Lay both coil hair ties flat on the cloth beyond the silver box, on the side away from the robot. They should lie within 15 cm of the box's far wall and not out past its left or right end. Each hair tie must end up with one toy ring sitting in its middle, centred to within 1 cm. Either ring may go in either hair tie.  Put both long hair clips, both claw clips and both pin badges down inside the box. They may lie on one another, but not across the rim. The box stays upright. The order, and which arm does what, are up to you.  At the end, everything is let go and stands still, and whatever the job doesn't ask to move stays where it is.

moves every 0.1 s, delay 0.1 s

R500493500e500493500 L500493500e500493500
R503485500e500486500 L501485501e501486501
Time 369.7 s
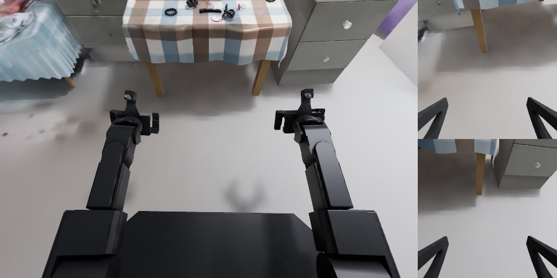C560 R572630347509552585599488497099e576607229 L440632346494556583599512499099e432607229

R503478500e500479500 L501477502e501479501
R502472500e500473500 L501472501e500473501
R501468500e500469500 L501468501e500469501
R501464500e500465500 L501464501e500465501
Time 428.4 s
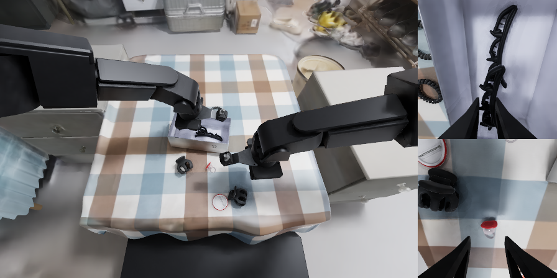C561 R536628297500600499493501600043e605542301 L490631337503599514486515402019e426541311

L499506497499501500514
L500504497499501500511
L499503498500500501510
L499502497
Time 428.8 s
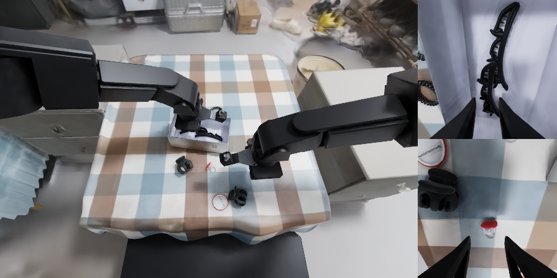C561 R536628297500600499493501600043e605542301 L490632337503599515485515402028e427541311

L500502496
L500502496
L498491494
L496479493
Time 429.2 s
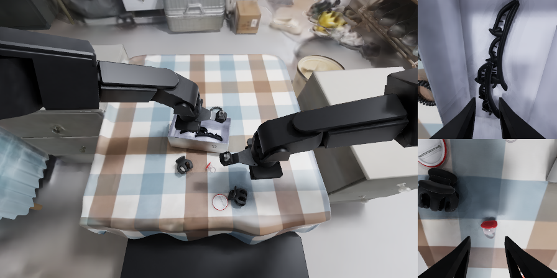C561 R536628297500600499493501600043e605542301 L490632337502599515485515402028e426541311

L494463492498504499515e479482495
L487453496499507499515e474474494
L481451497500510499509
L478455489498515500500
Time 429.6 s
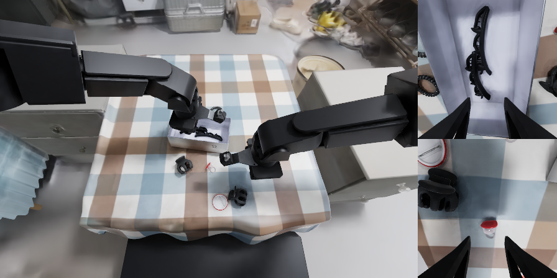C561 R536628297500600499493501600043e605542301 L487622332502599510476510404042e421536309

L475468481497516501500
L472477480498514501500
L475487482498510501500
L477492485498508501500
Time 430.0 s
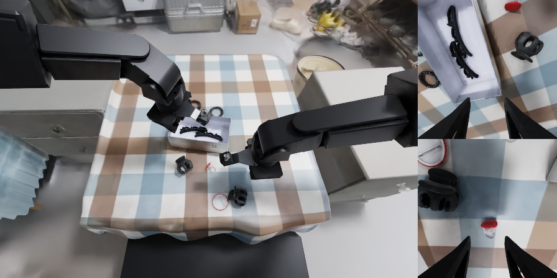C561 R536628297500600499493501600043e605542301 L479612324503600505455505411042e414527307

L480494488499508501500
L481495488499507501500
L483494491500505501500
L487494495500503501500
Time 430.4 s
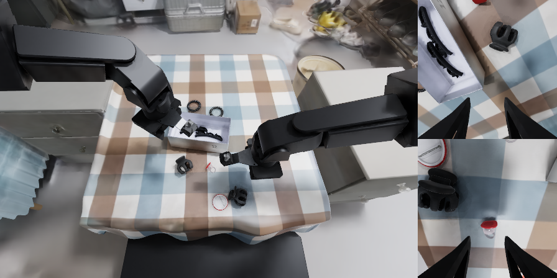C561 R536628297500600499493501600043e605542301 L473611319502600501445502417042e409526304

L489494496500503500500
L489495497501503500500e489499492
L489495497500502500500e489500492
L491495497500501500500
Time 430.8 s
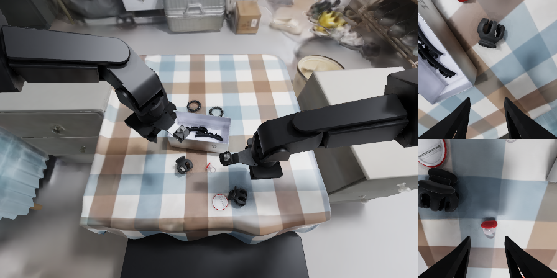C561 R536628297500600499493501600043e605542301 L470611316500600500440500420042e407525303

L492497496500501500500
L491497494500502500500
L492498496
L494498498
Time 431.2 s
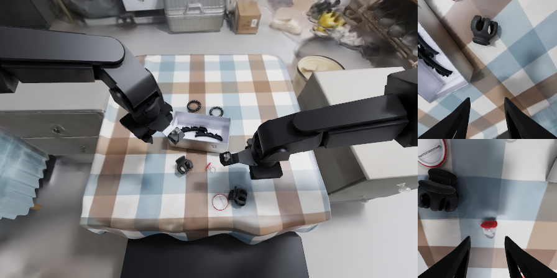C561 R536628297500600499493501600043e605542301 L468610315500600500437500422042e405525302

L496498500
L496497500
L496497500
L496497500
L497497501
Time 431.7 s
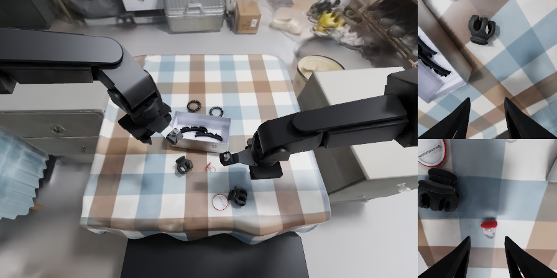C561 R536628297500600499493501600043e605542301 L467610315500600500437500422042e405525301

L499498501
hold
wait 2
R500508501500497501500
R501517502500495501500
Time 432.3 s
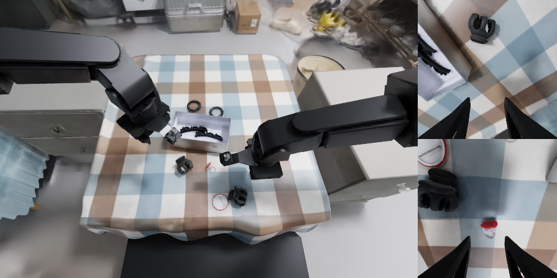C561 R536628297500600499492501600043e605542301 L467610315500600500438500422042e404525301

R503520502
R502518497
R499516492e498516496
R497514489e498517496
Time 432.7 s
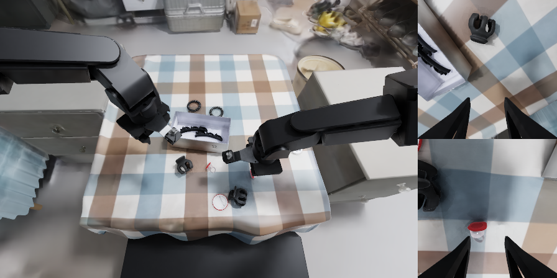C561 R538633301500600502490498600043e604543301 L467610315500600500438500422042e404525301

R495512490
R497509494
R496507494
R496507492
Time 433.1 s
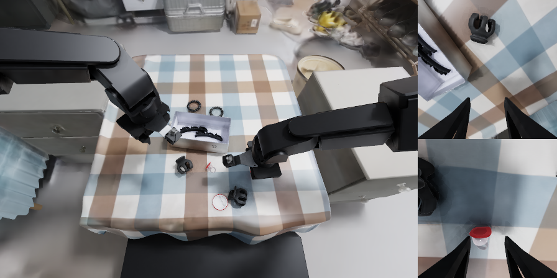C561 R538636300500600501490499600043e605546300 L467610315500600500438500422042e404525301

R495506492
R495505492
R495504492498499500467
R495504491498499500467
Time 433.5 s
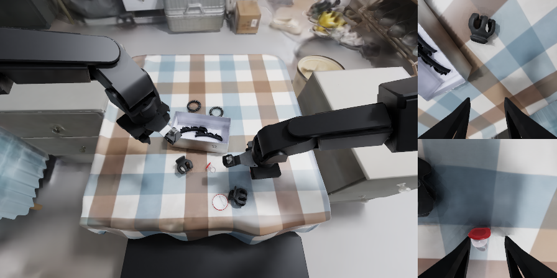C561 R538636301501600501490499600036e604546300 L467610315500600500438500422042e404525301

R495504491498499501479
R497503492498499501492
R498503494499499500492
R499502495499499500492
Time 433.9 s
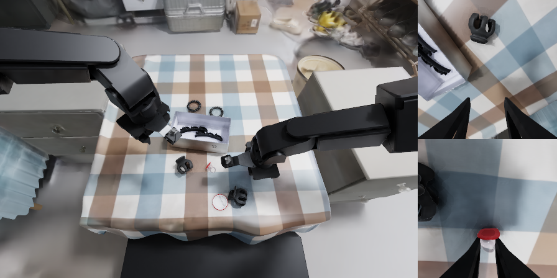C561 R537636300500600500490499600018e604547300 L467610315500600500438500422042e404525301

R498492497
R497482499
R495469505
R493458511
R493463515503499502490e506481502
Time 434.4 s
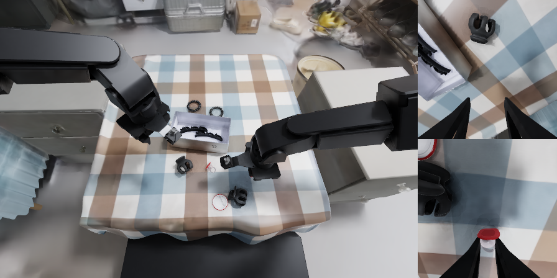C561 R536632299501600497489503599018e604545301 L467610315500600500438500422042e404525301

R492468516e502483503
R492470518
R490466526503501500490
R485471535504501501490
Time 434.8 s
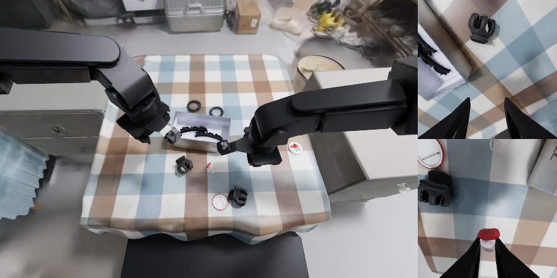C561 R534621304500600497489503599018e604539302 L467610315500600500438500422042e404525301

R482482537
R484487540
R484489543502502499490
R483491544502502500490
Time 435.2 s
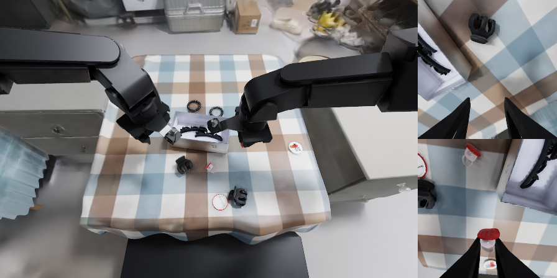C561 R528616315500600498488502599018e598534306 L467610315500600500438500422042e404525301

R482494543503502500490
R484494543503503500490
R483493543502502500490
R484492544502502500490
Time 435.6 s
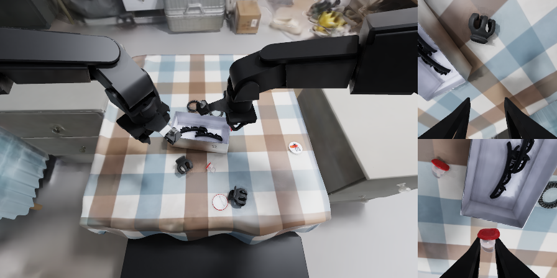C561 R521616328500600498488502599018e588533311 L467610315500600500438500422042e404525301

R484492545502503500490
R485493545502503500490
R484493544503503500490
R485499543503503499490
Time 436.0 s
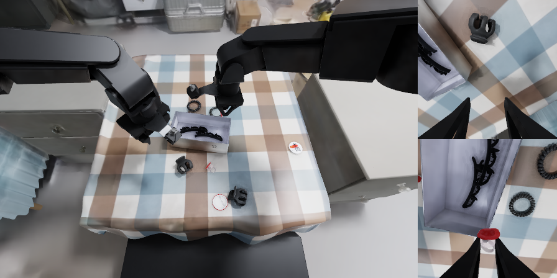C561 R515616342500600497488503599018e576532314 L467610315500600500438500422042e404525301

R485504541503503499490
R490505533502503499490
R497511524502503499490 L509508498501500501500
R500519517501503499490 L517517495502500503500
